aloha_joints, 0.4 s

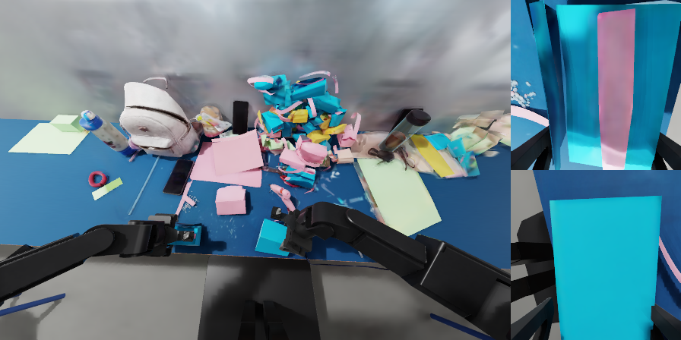R joints -7 35 54 -109 -42 19 68, 288 -71 52, -15 43 -89, 91 -29 -30, 69. L joints -1 -63 -50 115 5 -29 -50, 301 295 43, 21 -2 -98, -98 3 -21, 68. Torso joints 38. Base. Camera 218 26 602, 50 0 -87, 1 -100 0
[-0.013, -1.093, -0.881, 2.000, 0.095, -0.509, -0.873, 0.68, -0.117, 0.618, 0.937, -1.902, -0.733, 0.330, 1.180, 0.69, 0.038, 0.000, 0.000, 0.000]

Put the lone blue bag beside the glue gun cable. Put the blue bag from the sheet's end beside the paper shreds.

[-0.015, -1.085, -0.884, 1.983, 0.087, -0.508, -0.863, 0.66, -0.117, 0.614, 0.941, -1.884, -0.726, 0.336, 1.168, 0.67, 0.038, 0.000, 0.000, 0.000]
